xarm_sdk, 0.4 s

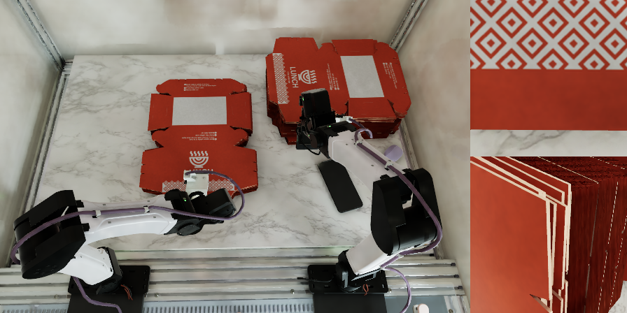R 418 -215 126, 67 -1 -74, -74 0 -67, 91. L 187 84 62, 52 0 -86, 0 -100 0, 93. Camera -136 0 967, 46 -1 -89, 0 -100 2
right.set_servo_cartesian([417.5, -214.9, 126.3, -138.0, -0.4, -90.4])
right.set_gripper_position(835)
left.set_servo_cartesian([187.4, 83.5, 61.7, -179.9, -31.2, -0.1])
left.set_gripper_position(849)

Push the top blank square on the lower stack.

right.set_servo_cartesian([417.5, -215.1, 126.2, -138.0, -0.4, -90.4])
right.set_gripper_position(842)
left.set_servo_cartesian([187.1, 90.2, 101.5, -179.6, -30.7, -3.6])
left.set_gripper_position(850)
